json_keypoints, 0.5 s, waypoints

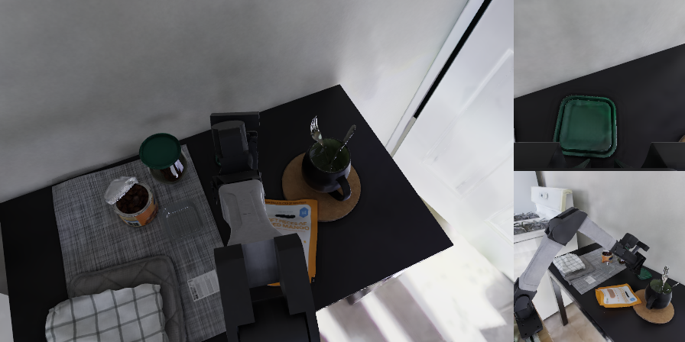R 551 -128 47, 70 -30 -64, -36 -93 5, 26. Camera 152 -6 780, 44 -18 -88, -37 -93 0
{"arm": {"points": [466.4, -91.9, 124.7, 558.9, -106.8, 46.2, 542.2, -150.0, 48.3]}}

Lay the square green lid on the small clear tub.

{"arm": {"points": [478.6, -110.8, 133.6, 571.9, -126.3, 56.2, 553.5, -168.8, 56.3]}}
